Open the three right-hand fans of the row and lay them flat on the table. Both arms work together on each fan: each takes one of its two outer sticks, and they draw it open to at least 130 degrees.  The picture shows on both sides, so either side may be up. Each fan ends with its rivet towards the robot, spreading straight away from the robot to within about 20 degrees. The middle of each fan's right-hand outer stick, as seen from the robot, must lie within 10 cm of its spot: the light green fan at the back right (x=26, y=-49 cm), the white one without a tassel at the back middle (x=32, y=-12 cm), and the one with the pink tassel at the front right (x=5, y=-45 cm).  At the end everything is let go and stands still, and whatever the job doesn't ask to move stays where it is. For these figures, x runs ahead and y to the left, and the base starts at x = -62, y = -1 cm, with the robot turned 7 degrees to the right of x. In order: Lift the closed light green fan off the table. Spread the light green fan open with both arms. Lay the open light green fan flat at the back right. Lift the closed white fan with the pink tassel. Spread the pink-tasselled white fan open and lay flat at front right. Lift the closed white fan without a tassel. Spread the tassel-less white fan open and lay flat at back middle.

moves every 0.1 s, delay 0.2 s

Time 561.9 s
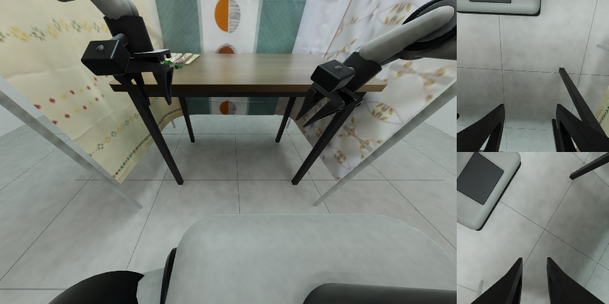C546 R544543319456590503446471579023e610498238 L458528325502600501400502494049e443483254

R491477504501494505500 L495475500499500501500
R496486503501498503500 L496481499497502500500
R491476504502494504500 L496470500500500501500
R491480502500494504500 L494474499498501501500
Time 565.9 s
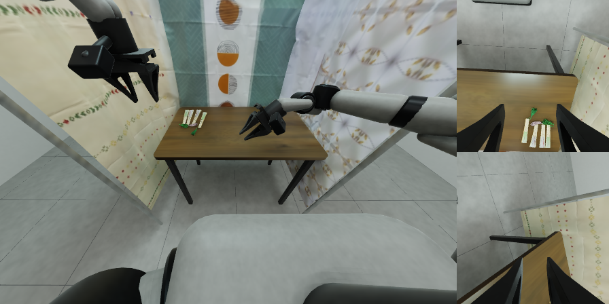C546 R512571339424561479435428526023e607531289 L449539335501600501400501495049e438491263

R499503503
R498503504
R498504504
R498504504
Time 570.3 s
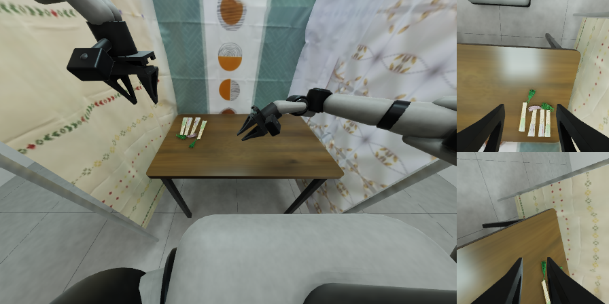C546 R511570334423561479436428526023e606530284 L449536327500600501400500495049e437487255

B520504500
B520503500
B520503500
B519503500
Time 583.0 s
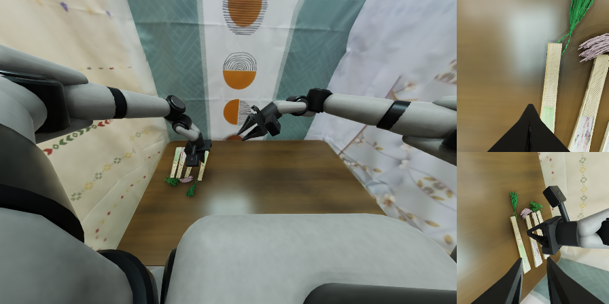C545 R513570336423561478436428526023e608530287 L477610342514599492401514502000e438515288

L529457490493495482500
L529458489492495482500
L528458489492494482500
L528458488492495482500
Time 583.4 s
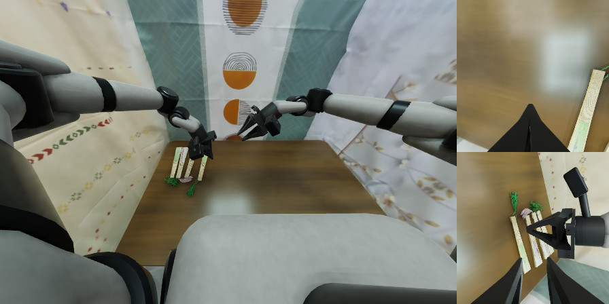C545 R513570336423561478436428526023e608530287 L491594335542588480409541490000e437512285

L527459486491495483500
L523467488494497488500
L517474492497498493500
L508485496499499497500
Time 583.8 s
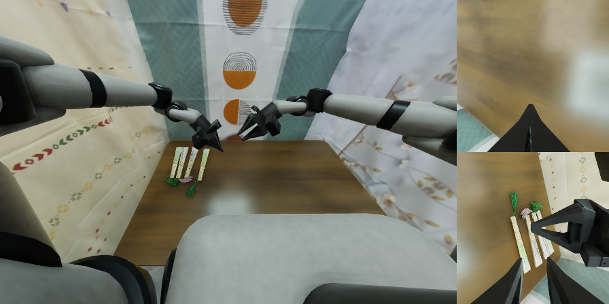C545 R513570336423561478436428526023e608530287 L502580331562574475422559479000e436509283

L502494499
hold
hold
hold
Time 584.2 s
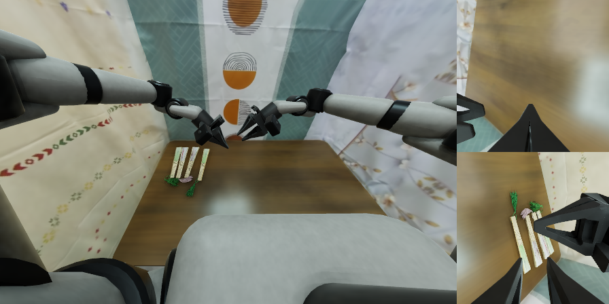C545 R513570336423561478436428526023e608530287 L504576330565572474424561477000e436508282

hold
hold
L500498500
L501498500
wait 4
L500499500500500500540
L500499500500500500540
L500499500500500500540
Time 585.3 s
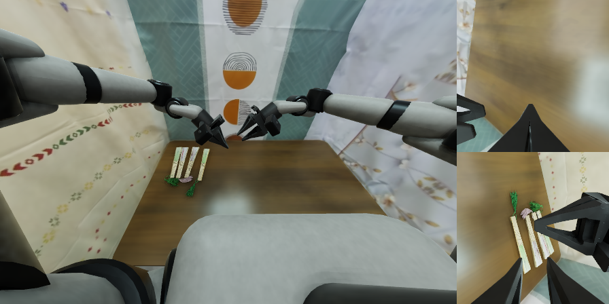C545 R513570336423561478436428526023e608530287 L504576330565572474424561478008e436507281

L500499500500500500523
L500499500500500500509
hold
hold
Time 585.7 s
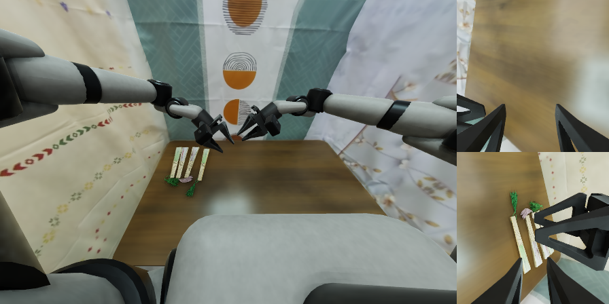C545 R513570336423561478436428526023e608530287 L504576330565572474424561478048e436507281

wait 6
L498503501501500502500e500500501
L493514503502501506500e501502503
L484528507504503511500e502505506
L477540511506503516500e503508509
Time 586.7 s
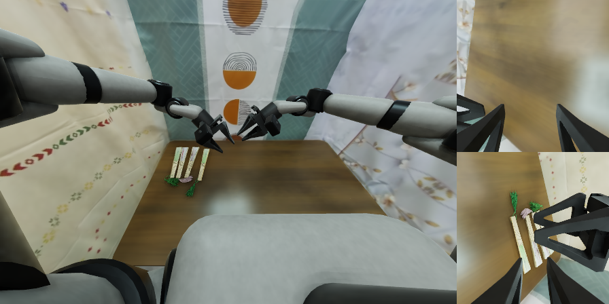C545 R513570336423561478436428526023e608530287 L503578330562574475422558478049e437508282

L471550515508504519500e503511512
L466551519509505521500e504513513
L463550523510505521500e504515513
L462547525511506521500e504515513
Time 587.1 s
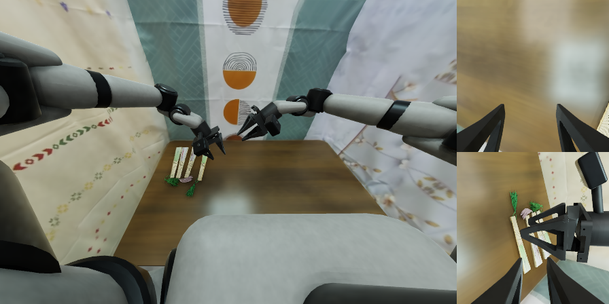C545 R513570336423561478436428526023e608530287 L491596335539590481408538489049e438511285

L463542525511506520500e504514512
L467534525510506518500e504513511
L473526523509505515500e504512509
L480519519508504511500e503509507
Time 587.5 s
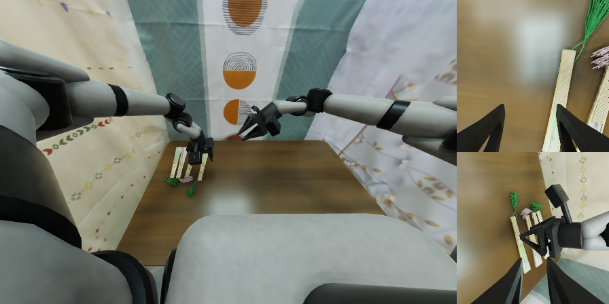C545 R513570336423561478436428526023e608530287 L476612345511599493401511501049e439516289

L488512511505503506500e502506504
L494505505502501502500e501503502
L498502502
L499501502
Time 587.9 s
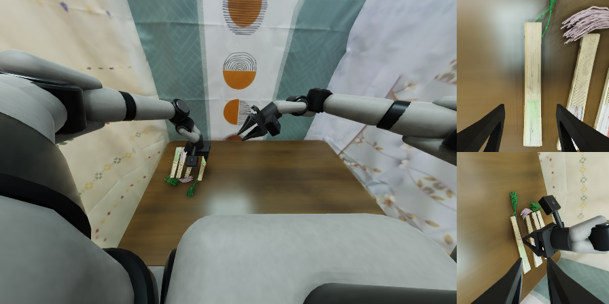C545 R513570336423561478436428526023e608530287 L471617350500600500400500506049e440518291

hold
hold
hold
hold
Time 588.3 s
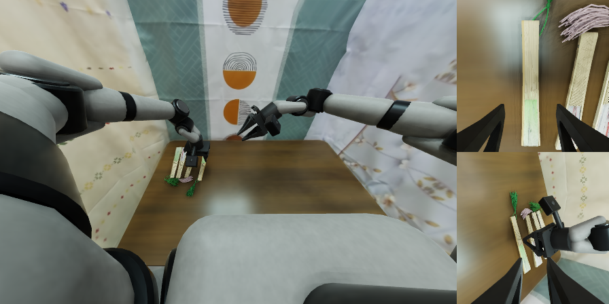C545 R513570336423561478436428526023e608530287 L470617350500600501400500505049e440519291

hold
hold
L501509505500500500492
L502520510500500500492
L502528508499500500495
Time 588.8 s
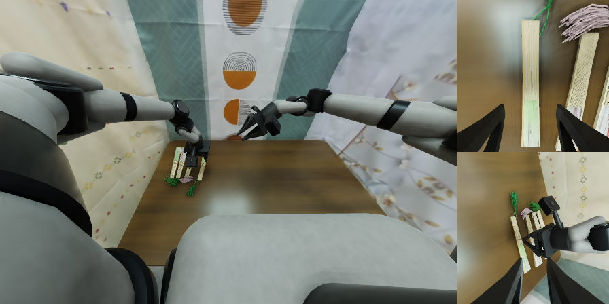C545 R513570336423561478436428525023e608530287 L470618351500600501400500505047e441521292

L503529505
L503522503
L502516501
L502510500
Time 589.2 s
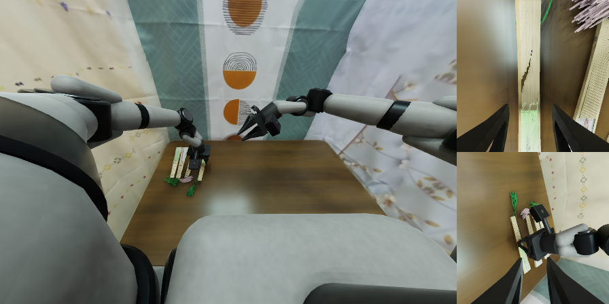C545 R513570336423561478436428526023e608530287 L471628354500600500400500505041e443526296

L500507500
L500502500
hold
L500498501500500500460
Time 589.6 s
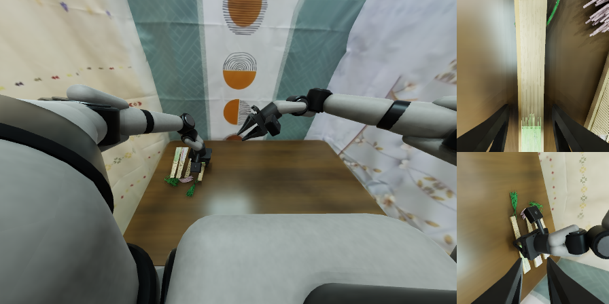C545 R513570336423561478436428526023e608530287 L471632354500600500400500505041e444529297

L500499501500500500460
L500499501500500500473
L501499500500500500476
L500499500500500500476
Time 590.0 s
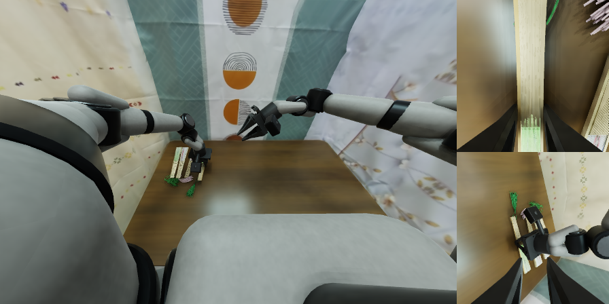C545 R513570336423561478436428526023e608530287 L471632354500600500400500505025e444529297

L500499499500500500476
L500490499
L500482500
L506462496500500499490
L509447492499500499490
L517446487496498492490
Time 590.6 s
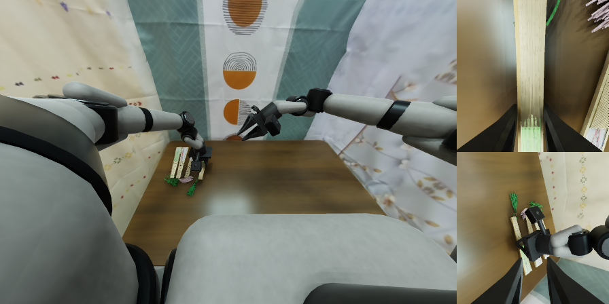C545 R513570336423561478436428526023e608530287 L472628354502600500400502505025e443527296

L520453484493496487490
L522461479491495484490
L525461478491496483490
L526459480491496482490
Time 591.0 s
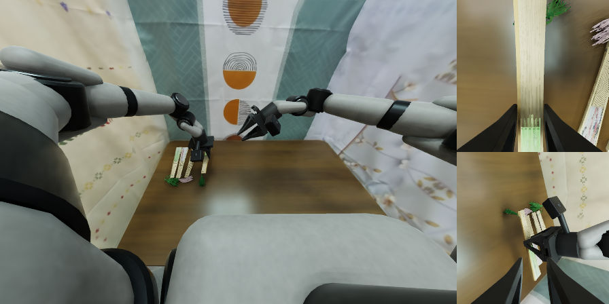C545 R513570336423561478436428526023e608530287 L481609347518598491402518499025e440517291

L526459480491496482490
L526459480491495482490
L526459479491495482490
L525460479491496483490
